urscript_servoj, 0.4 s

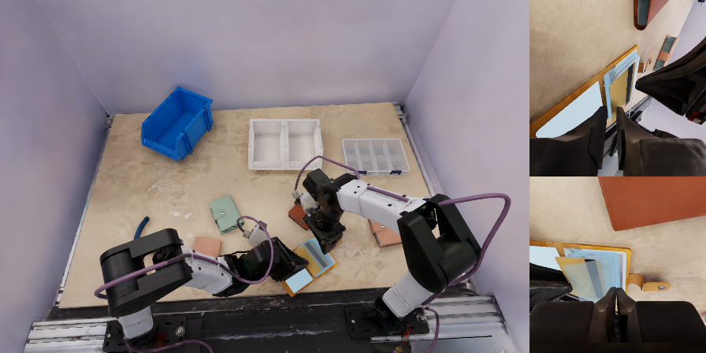R joints 28 95 55 -50 -8 -2, 192 -172 29, -9 12 -99, 50 -85 -15, 0. L joints -68 106 36 34 -8 -95, 154 -103 23, 43 -69 -59, 31 -50 81, 11. Camera -90 3 864, 54 -2 -84, -5 -100 -1
servoj([0.4924, 1.6611, 0.9630, -0.8808, -0.1482, -0.0376]) # right
rq_move(255) # right
servoj([-1.1825, 1.8538, 0.6298, 0.5920, -0.1437, -1.6575]) # left
rq_move(222) # left

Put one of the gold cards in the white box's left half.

servoj([0.4848, 1.6719, 0.9501, -0.8639, -0.1622, -0.0513]) # right
servoj([-1.1818, 1.8627, 0.6427, 0.5864, -0.1485, -1.6623]) # left
rq_move(220) # left
